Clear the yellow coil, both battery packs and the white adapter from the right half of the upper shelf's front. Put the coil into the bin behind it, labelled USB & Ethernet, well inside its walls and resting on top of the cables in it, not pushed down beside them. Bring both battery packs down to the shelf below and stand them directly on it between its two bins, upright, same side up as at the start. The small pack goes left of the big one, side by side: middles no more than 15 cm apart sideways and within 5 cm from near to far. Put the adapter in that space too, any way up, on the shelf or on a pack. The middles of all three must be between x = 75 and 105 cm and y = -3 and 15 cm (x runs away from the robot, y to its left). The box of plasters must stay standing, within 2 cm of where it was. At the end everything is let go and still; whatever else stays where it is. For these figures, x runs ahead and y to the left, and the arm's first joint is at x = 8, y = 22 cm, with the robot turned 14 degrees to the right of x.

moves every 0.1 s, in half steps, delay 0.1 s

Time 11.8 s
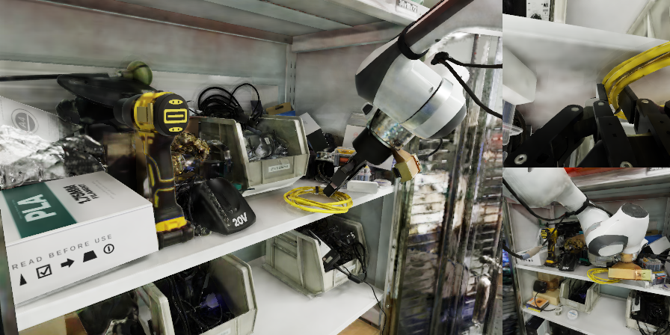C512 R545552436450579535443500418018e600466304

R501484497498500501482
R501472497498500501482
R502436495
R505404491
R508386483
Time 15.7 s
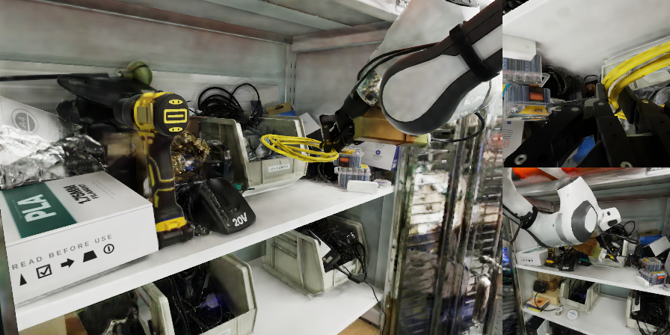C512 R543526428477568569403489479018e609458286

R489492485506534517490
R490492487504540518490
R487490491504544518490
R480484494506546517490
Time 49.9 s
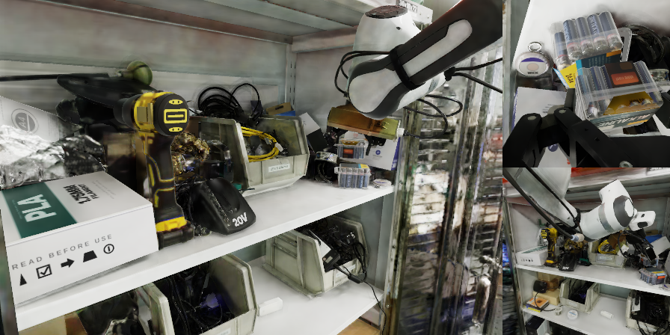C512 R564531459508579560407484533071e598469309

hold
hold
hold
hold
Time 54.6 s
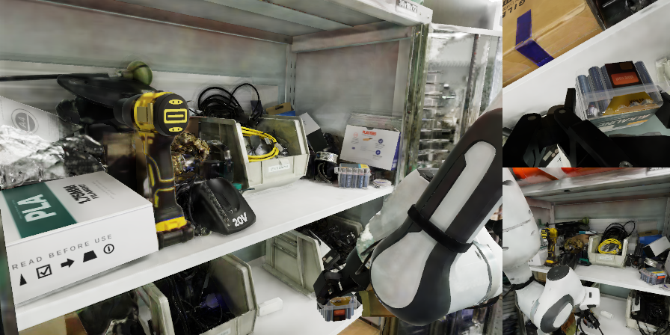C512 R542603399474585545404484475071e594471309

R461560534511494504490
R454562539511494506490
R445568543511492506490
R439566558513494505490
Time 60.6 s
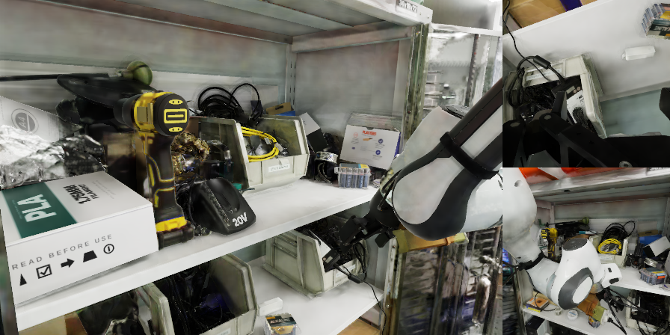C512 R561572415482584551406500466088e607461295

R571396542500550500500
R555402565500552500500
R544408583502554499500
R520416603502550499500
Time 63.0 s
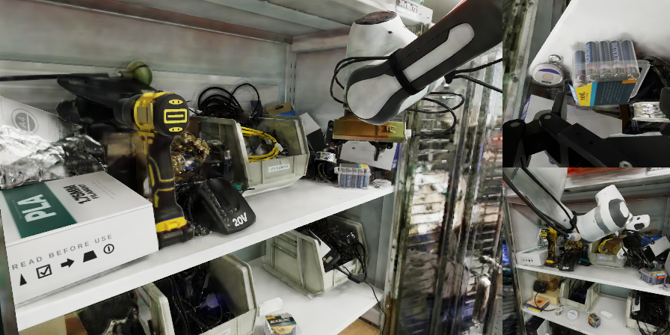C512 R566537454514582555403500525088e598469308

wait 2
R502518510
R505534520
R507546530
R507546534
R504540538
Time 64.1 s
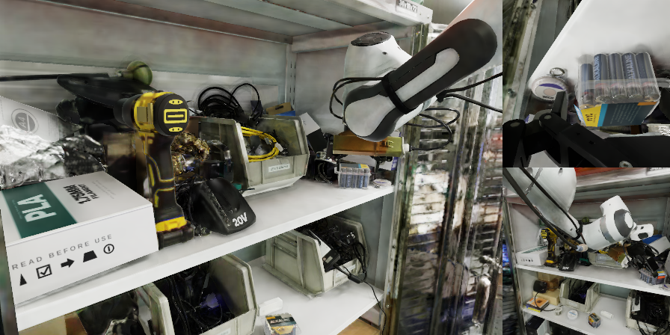C512 R568546458517583553404502526088e596473313

R499516525504496505500
R499516525504496505500
R498514523504496503500
R497508521504496503500
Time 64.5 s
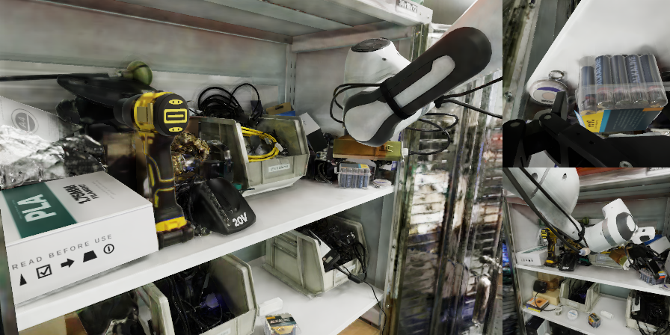C512 R569548459517583553404502527088e595474314

R495504518504494505500
R494502516504494505500
R496500515504494505500
R495502513504496503500
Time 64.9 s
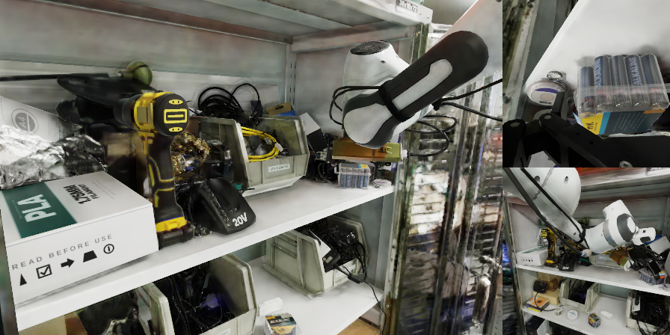C512 R569548460516582554404502527088e595474315

R496502511
R497502508
R497502504
hold
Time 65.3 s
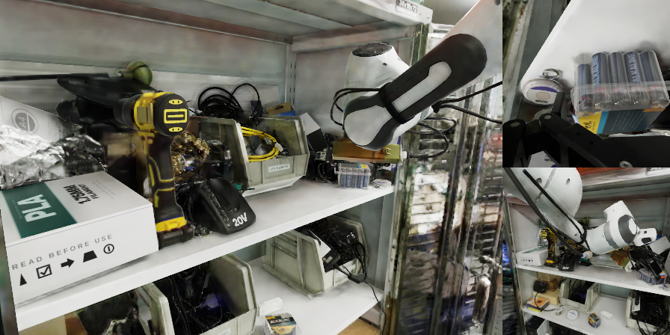C512 R568549461515582555403501525088e595475315

hold
hold
R499498498498500501460
R499498498498500501460
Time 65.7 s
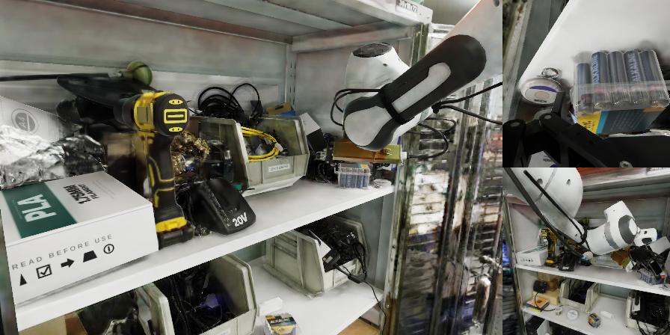C512 R568549461515582555403501525086e595475315

R499498498500500500460
R499500498500500500460
R499500498500500500460
R499500498500500500460
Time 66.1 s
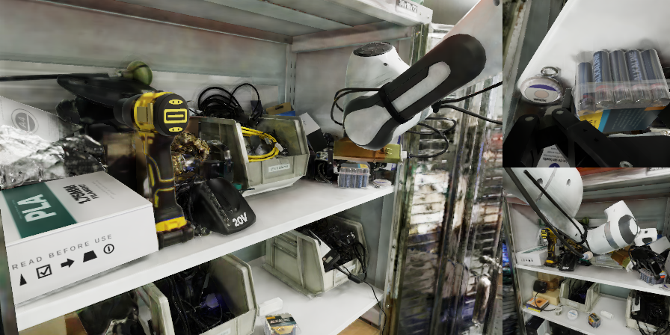C512 R568548462514582555403500525074e595475315

R499492494500500500460
R501484488
R505470473
R508454456
R508454456
R510454460
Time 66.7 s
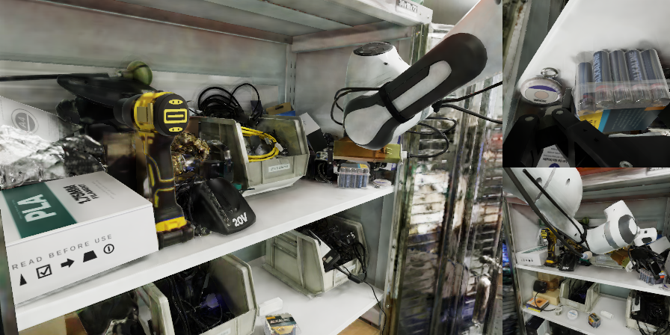C512 R568548461514582555403500525074e596474315

R511458468
R511464473
R510470480
R507476488
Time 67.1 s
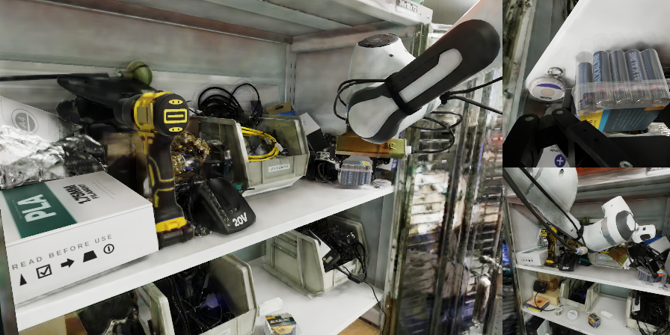C512 R568544457513583555403500524074e597472312

R506486495
R505496502
R503502505
R502504508
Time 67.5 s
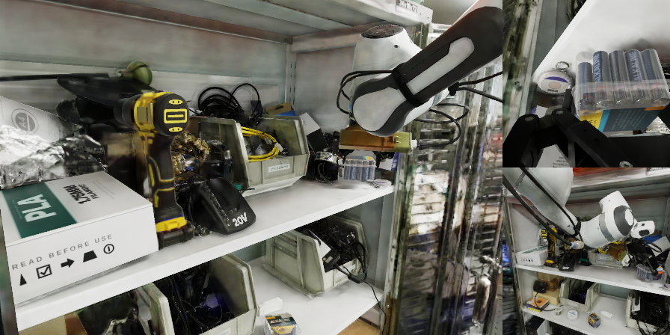C512 R570542455514582555403501524074e598470309

R497504508
R497502508
R495502509
R498502510
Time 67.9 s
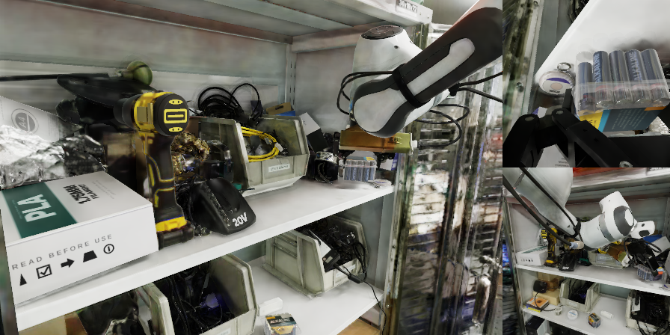C512 R570542455514582555403500525074e598470309

R498502510
R498500510
R498498510
R497496508
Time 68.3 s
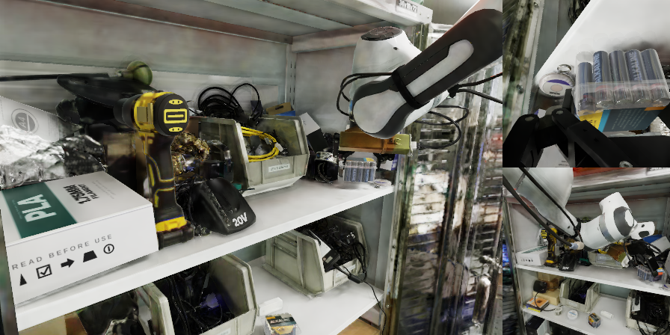C512 R570543455515582555403501525074e598470310

R497496508
R498498505
hold
hold
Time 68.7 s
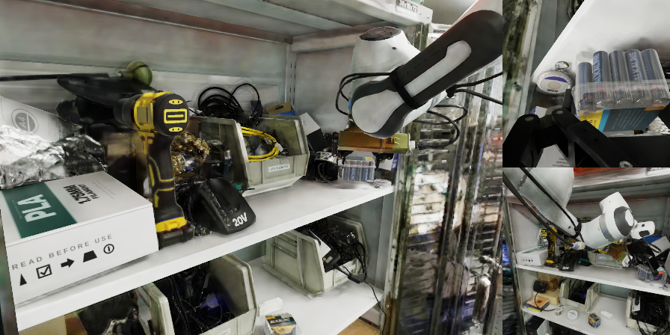C512 R569542456515582555403501525074e598470310

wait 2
R512498474500492500490
R523498450498484501490
R534498422498478501490
R544496395498472501490
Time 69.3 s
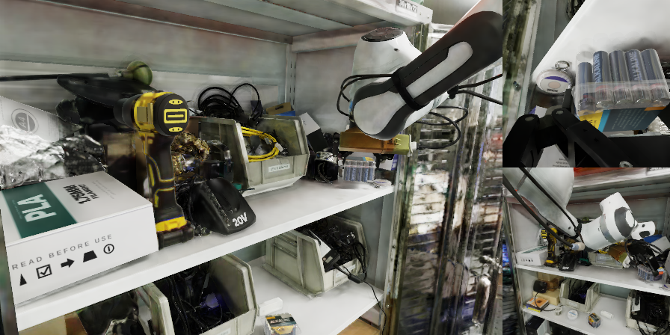C512 R570543455513582556402501522074e599469308

R550492377498468501490
R539492391498474501490
R537496385496472502490
R531500384496470502490
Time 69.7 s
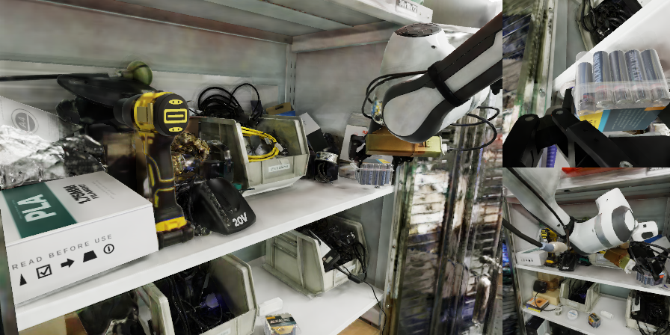C512 R577542444507582557401501511074e606463299

R532504376498466501490
R524504396496474502490
R511524397495474504490
R501542402495472504490
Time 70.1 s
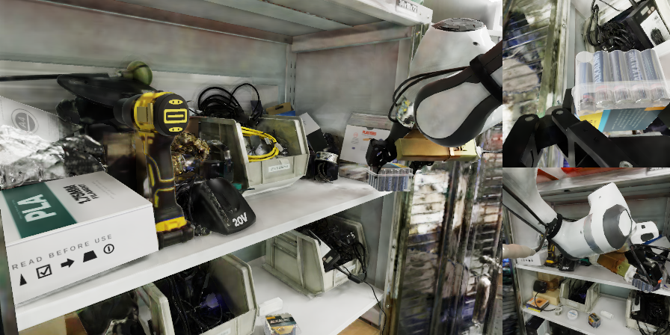C512 R582543433502582557400503500074e611459291

R493560401495470504490
R485576412495472504490
R482582424495474504490
R476584436495476504490
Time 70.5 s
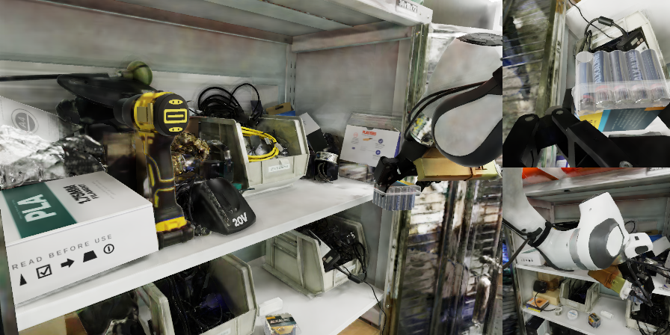C512 R580554424495584554401502488074e613458288

R479560450497482504490
R472564460497482504490
R469570466497482504490
R465582468496480502490
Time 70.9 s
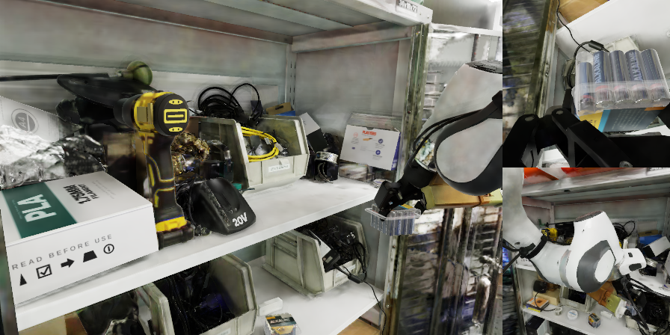C512 R578564419491585552402501480074e612458290

R471566472498484501490
R469570477501486502490
R467572482501488502490
R464582484502488504490
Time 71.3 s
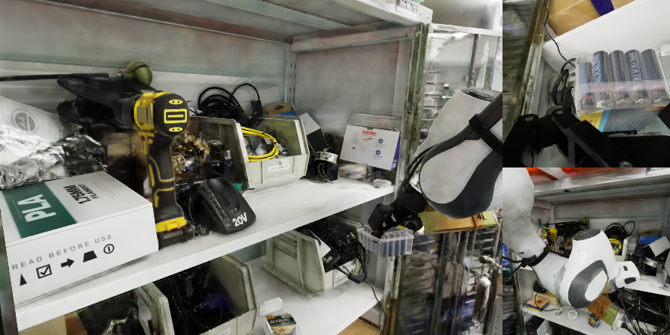C512 R573575417487586550404501473074e608461295

R475566485503490501490
R476570491504492503490
R477572498505492502490
R470578501505492502490
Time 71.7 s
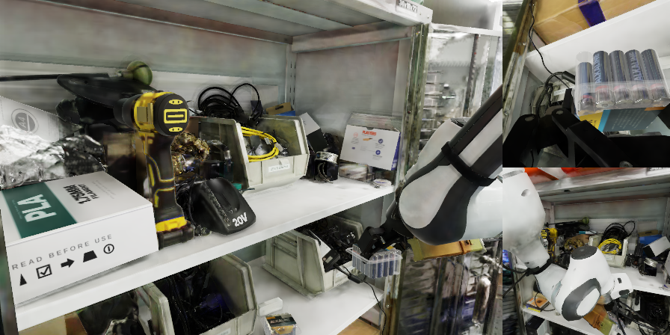C512 R568586416484585550405500469074e604464302

R477560502505494502490
R473564508505494502490
R468566513505494502490
R463574515505494502490
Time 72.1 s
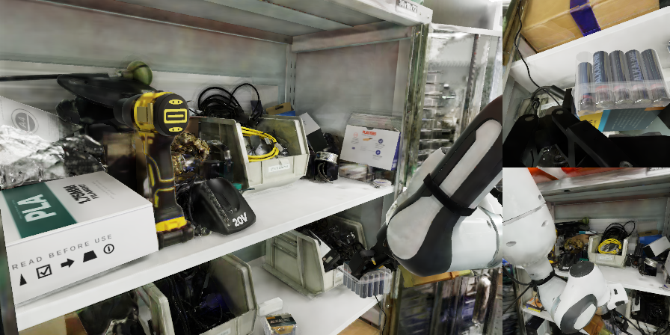C512 R563597416483585550406500466074e601470310

R471558514505494502490
R467562515505494502490
R466564518508494503490
R462570522508492503490
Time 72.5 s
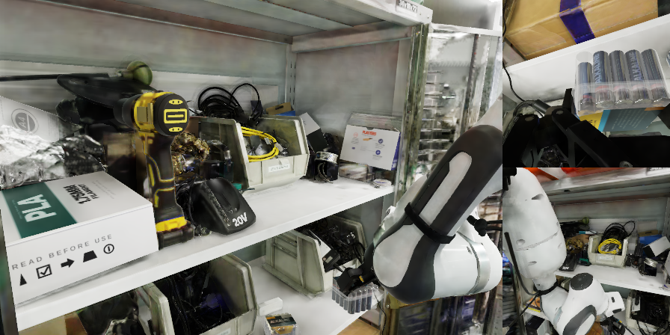C512 R558607418481584551407500464074e597477318

R468556517507494501490
R462552527505494502490
R456548538505494502490
R447544547505492502490
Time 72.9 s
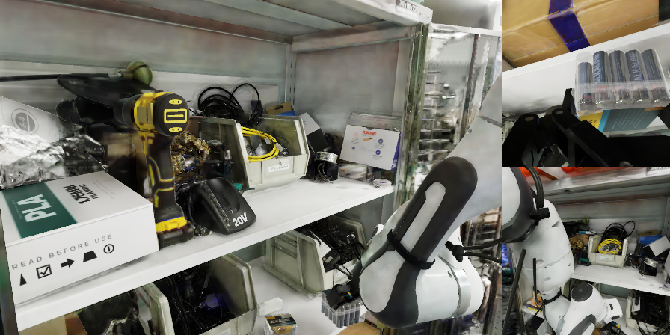C512 R553616421479583551407500462074e594485325

R454534539505494502490
R453528537504494500490
R459522535504494500490
R463514533502494499490
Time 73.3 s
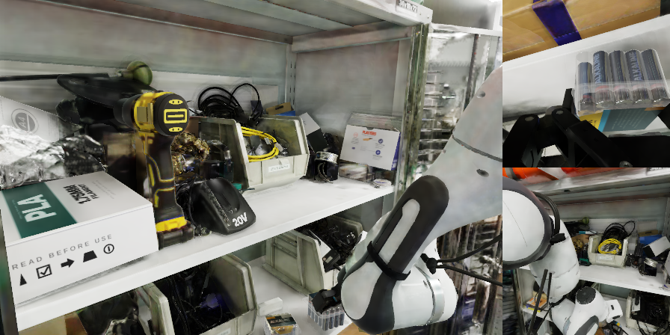C512 R546622427477582552408500460074e591492329

R471512532
R477510526
R483508519
R490510511
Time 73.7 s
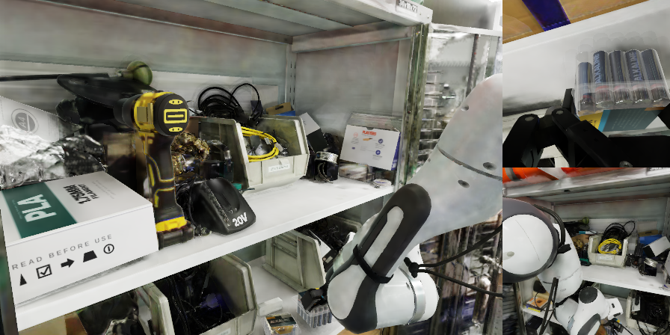C512 R542623432476581553409500459074e589497331

R494514505
R496516502
R498518501
R498514501
